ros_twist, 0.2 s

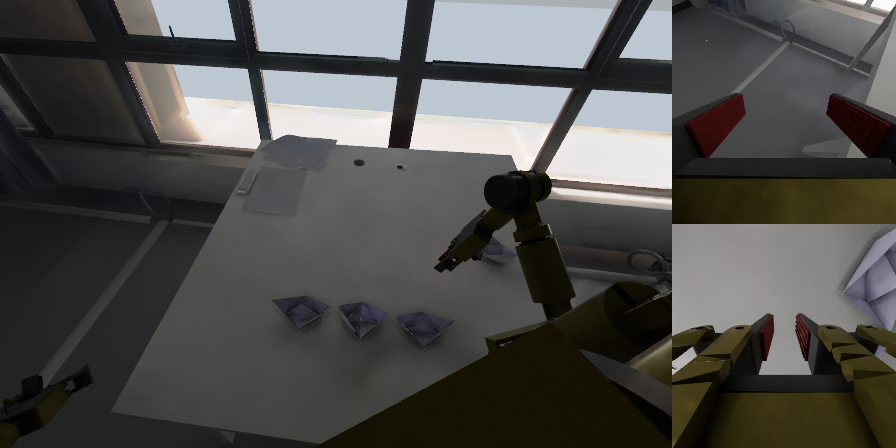R 432 -527 128, 27 12 -95, -55 83 -5, 25. L 554 433 67, 73 2 -68, 1 -100 -1, 83. Base. Head -24 46. Camera 56 -27 845, 64 -29 -71, -41 -91 0

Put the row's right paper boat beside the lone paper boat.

right_twist: {linear: {x: 0.026, y: -0.297, z: 0.007}, angular: {x: 0.08, y: -0.03, z: -0.48}}
right_gripper: {position: 0.027}
left_twist: {linear: {x: 0.000, y: 0.000, z: 0.000}, angular: {x: 0.00, y: 0.00, z: 0.00}}
left_gripper: {position: 0.083}
cmd_vel: {linear: {x: 0.000, y: 0.000}, angular: {z: -0.01}}
head: {pan: 0.00, tilt: 0.00}
